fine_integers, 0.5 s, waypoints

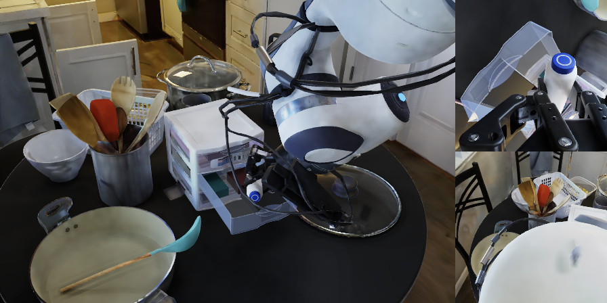R 541 -19 168, 58 30 -76, 42 69 59, 30. Camera -49 302 702, 76 -33 -56, -40 -91 0
54101,-1893,16843,8289,24307,6790,2964

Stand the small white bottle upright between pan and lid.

49707,-2799,17423,16775,19455,11148,0
